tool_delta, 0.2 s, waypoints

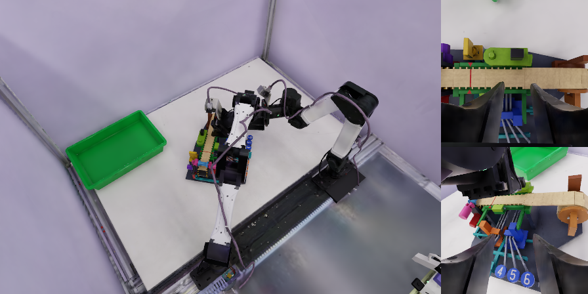R 101 896 719, -99 4 -13, -11 34 94, 51. L -31 901 686, -80 56 19, 18 -7 98, 38. Camera 1055, 0 83 55, 100 0 0

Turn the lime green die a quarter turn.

R500500500500500500501 L514501511503508505501
